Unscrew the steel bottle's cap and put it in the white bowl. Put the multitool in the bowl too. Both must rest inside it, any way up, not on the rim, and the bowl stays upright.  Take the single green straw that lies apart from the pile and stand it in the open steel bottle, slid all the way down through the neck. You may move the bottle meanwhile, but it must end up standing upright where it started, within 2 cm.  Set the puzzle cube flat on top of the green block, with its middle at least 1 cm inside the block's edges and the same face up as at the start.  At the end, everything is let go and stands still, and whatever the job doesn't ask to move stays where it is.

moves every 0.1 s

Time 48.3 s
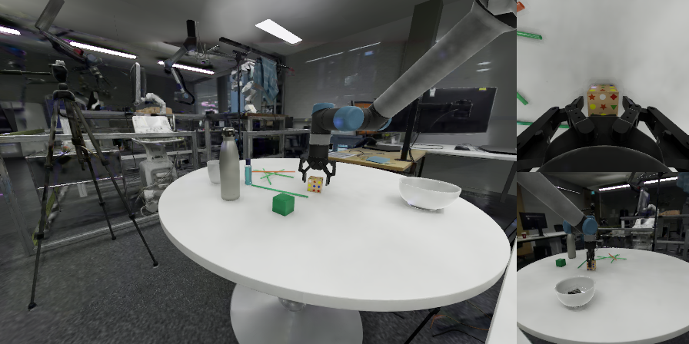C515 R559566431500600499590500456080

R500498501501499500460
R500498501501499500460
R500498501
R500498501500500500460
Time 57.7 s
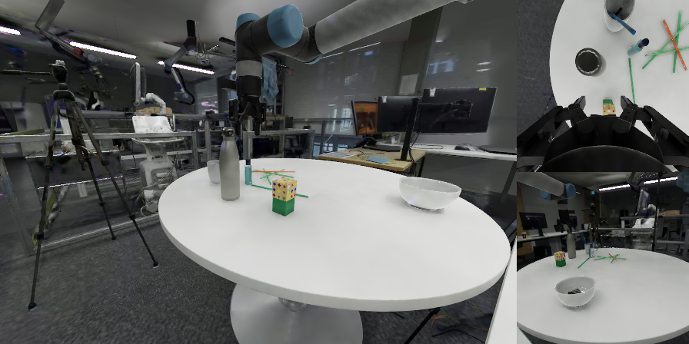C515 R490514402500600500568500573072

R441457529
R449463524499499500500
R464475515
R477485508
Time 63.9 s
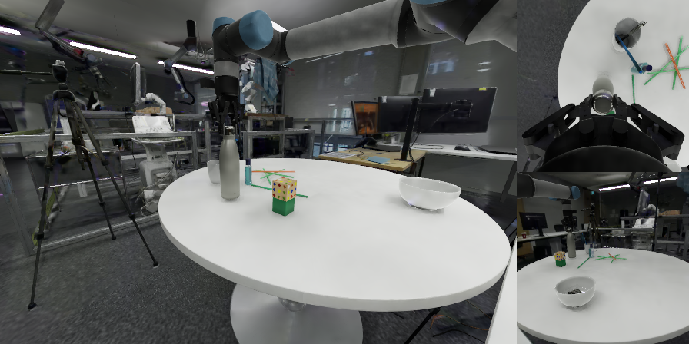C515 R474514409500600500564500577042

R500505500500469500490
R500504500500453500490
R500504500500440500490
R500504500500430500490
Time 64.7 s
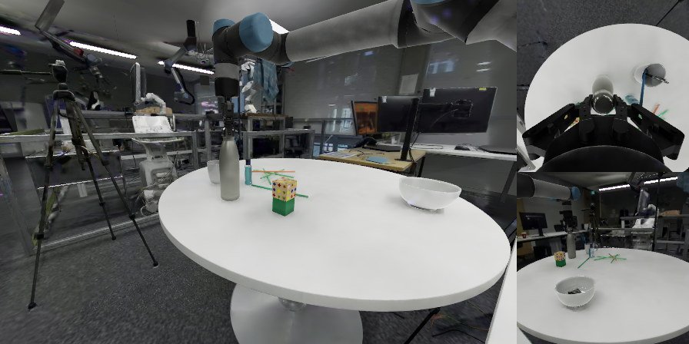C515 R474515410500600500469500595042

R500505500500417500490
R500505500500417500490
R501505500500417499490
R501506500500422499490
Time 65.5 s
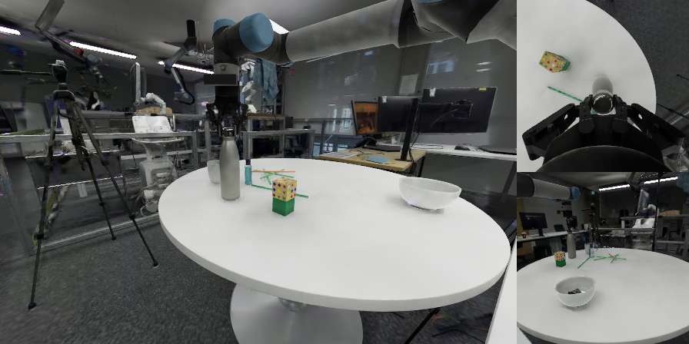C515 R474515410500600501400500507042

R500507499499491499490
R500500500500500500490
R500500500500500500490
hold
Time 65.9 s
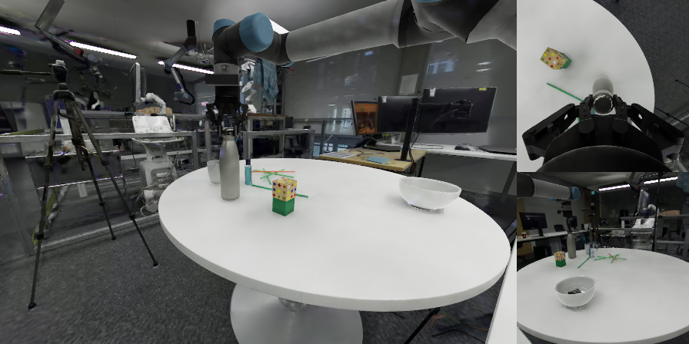C515 R474515410500600500400500502042

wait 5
R500490500
R500479500
R500470500
R500465500
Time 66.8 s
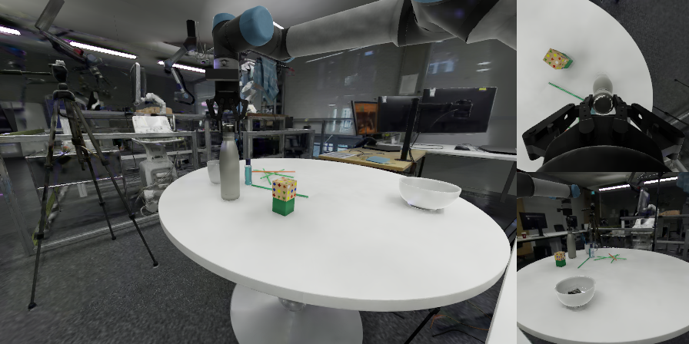C515 R474511410500600501400500503042

R500473500
R500483500
R500492500
R499498500
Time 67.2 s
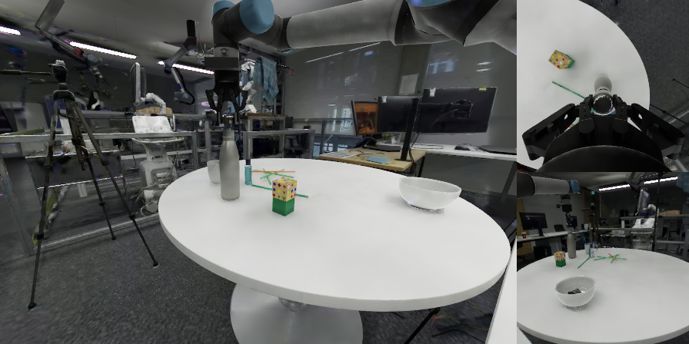C515 R474505410500600501400500503042

hold
R499502501
R499503501
R500503500
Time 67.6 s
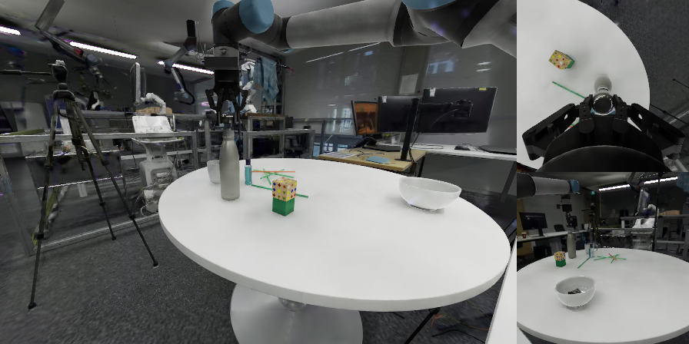C515 R474505410500600501400500503042

R500502500
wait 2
R503501502500501500490
R511501509500505500490
R525501520500511500490
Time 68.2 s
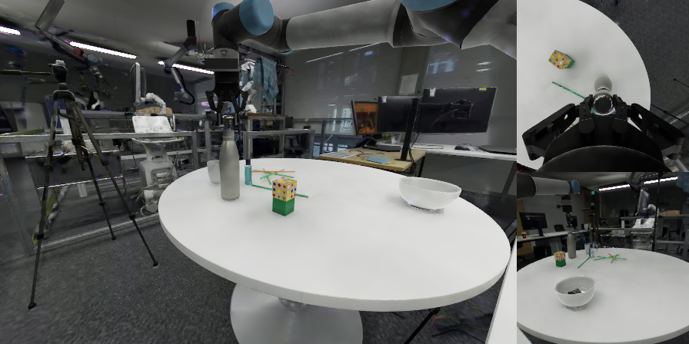C515 R475506411500600500400500504042

R542500533500519500490
R561499546500527500490
R581499556500534500490
R601501562501542501490
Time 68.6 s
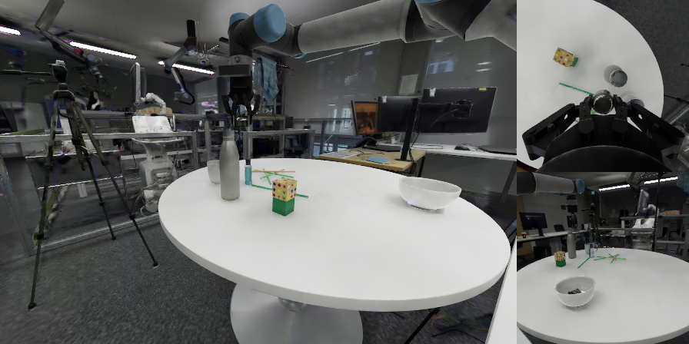C515 R488507420501600500403501524042

R621503564501548501490
R599502549501539501490
R612504545501543501490
R625507540500548500490
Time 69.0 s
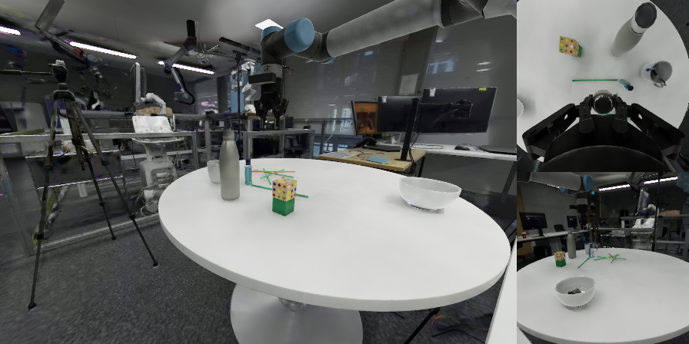C515 R514509434500600500417500556042

R602505529500539500490
R620509525500546500490
R634513517501552500490
R610511511501542500490
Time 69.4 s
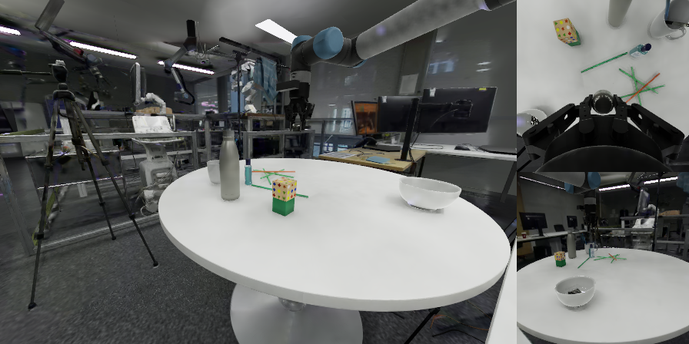C515 R542512441501600499444501583042

R626516502501549500490
R637521491501554500490
R610516489501544500490
R621521477501550500490
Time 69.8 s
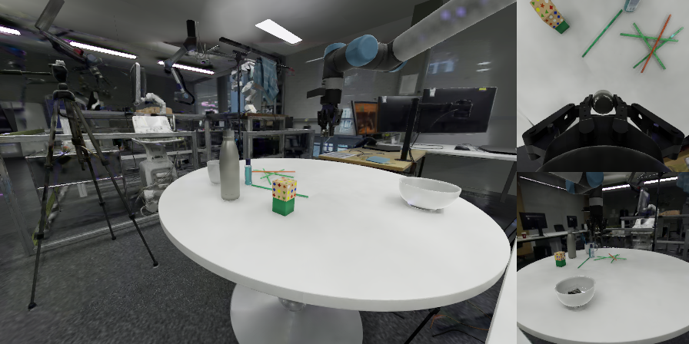C515 R572517441501600499482501598042

R626526464501554500490
R600521468501544500490
R607527456501549500490
R607531445501552500490
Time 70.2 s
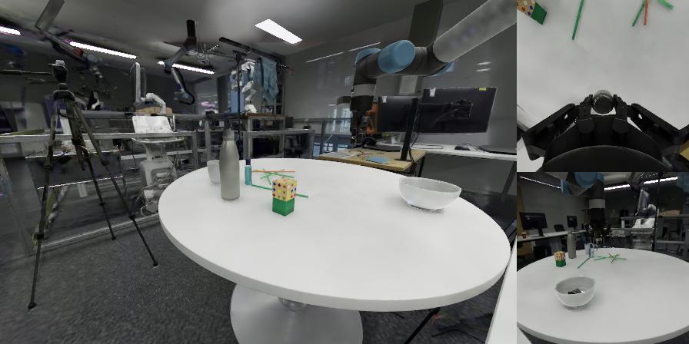C515 R599524433500600500522500598042

R610536432501557500490
R585529443501546500490
R579531436501546500490
R571533432501546500490
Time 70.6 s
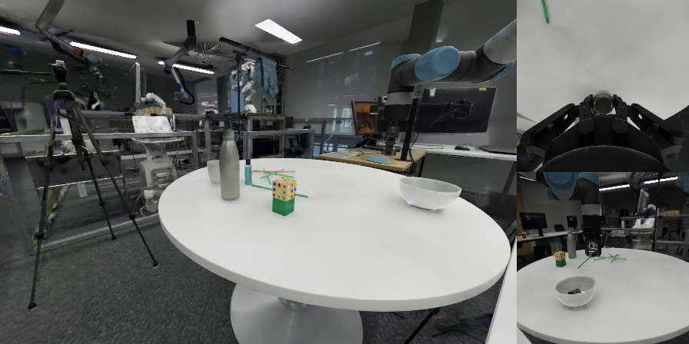C515 R622532418500600500560500580042

R567535426500547500490
R561537424500547500490
R551535427500544500490
R540531436501538500490
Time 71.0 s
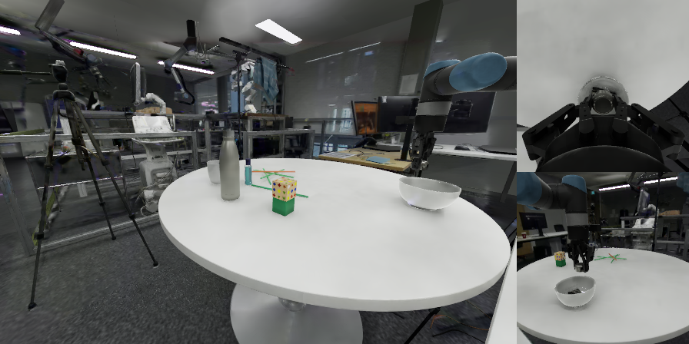C515 R637541400500600499586500552042

R529525447501531500490
R520518461501522500490
R512511475501514500490
R506506485501508500490
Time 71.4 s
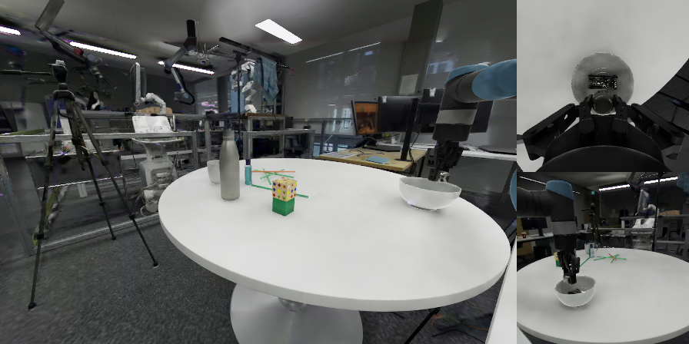C515 R642546390500600500594500533042

R503502493501504500490
R501500496
R501499498
hold
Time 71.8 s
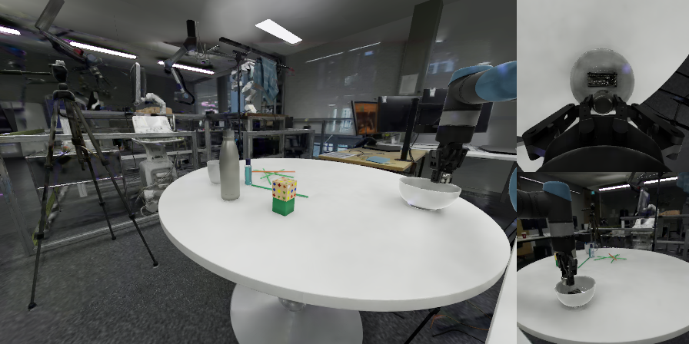C515 R643547389500600500595500531042

hold
hold
hold
hold
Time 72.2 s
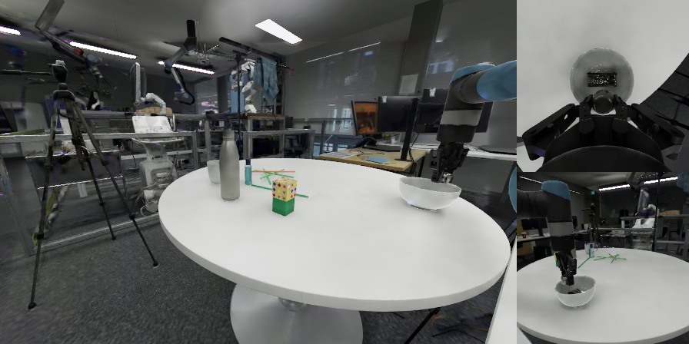C515 R643546388500600500595500530042

hold
R499506500
R499512498
R499512498
R499517498
R499519499
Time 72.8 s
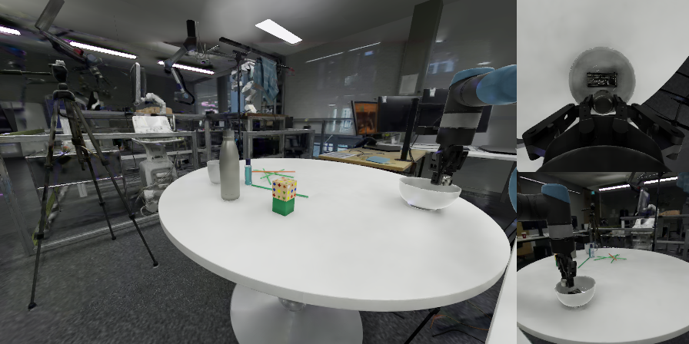C515 R643549388500600501595500530042

R499517499
R499519499
R499521499
R499518499
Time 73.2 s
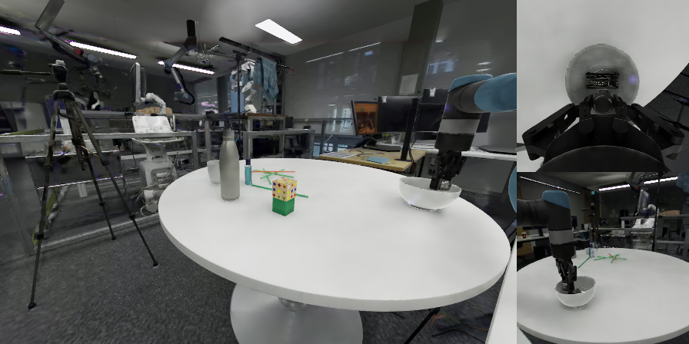C515 R643553388500600501595500530042

R499520500
R499521500
R499517500
R499517499
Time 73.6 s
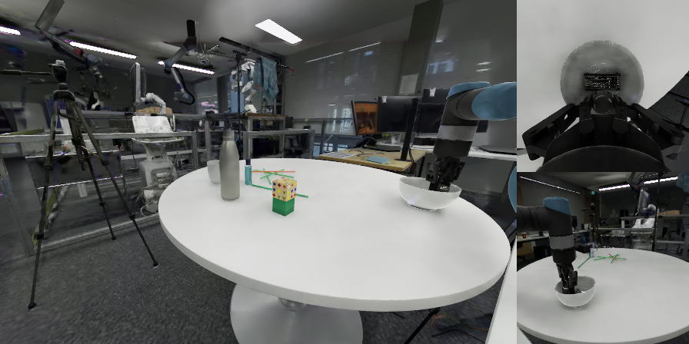C515 R643557388500600501595499530042

R499515499
R499512499
R499510499
R499507499499500500514
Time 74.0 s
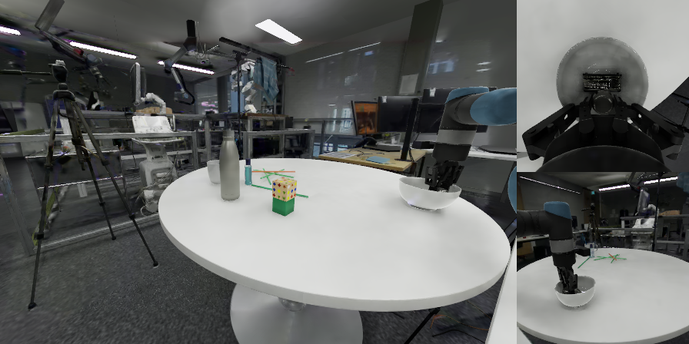C515 R643560388500600501595499530042

R499505499499500500510
R499503500499500500510
R499502500499500500510
R499502500499500500510
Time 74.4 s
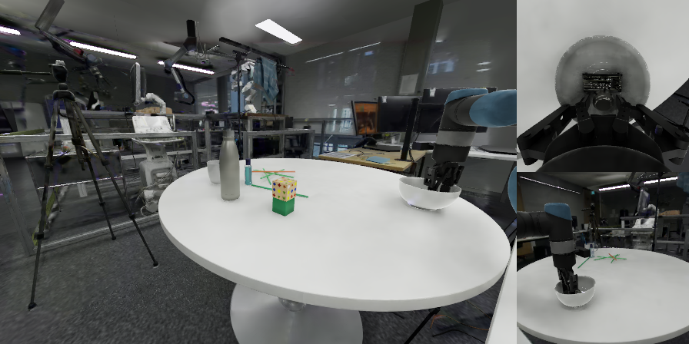C515 R643560388500600500595500530052

hold
hold
hold
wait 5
R500485500
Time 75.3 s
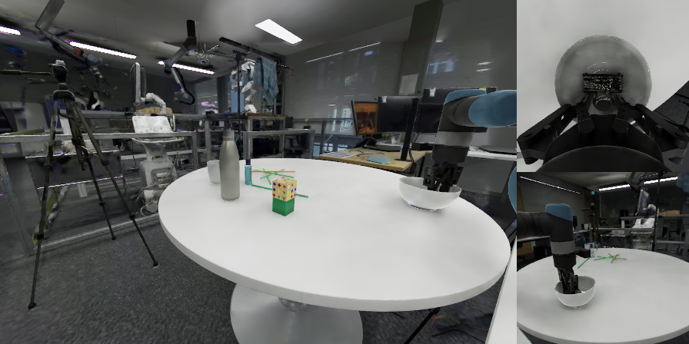C515 R642561388500600500595500530052

R500471500
R491451502500500500482
R481436504500500500482
R474437506501500500472
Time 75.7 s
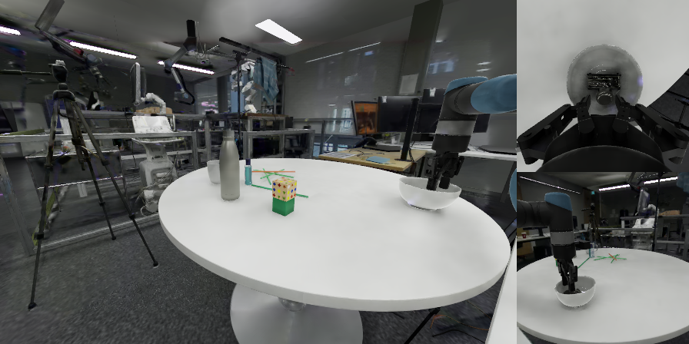C515 R641551389500600499595500530047

R470441506501500500472
R476458505501500500481
R483473503500500500490
R490485502
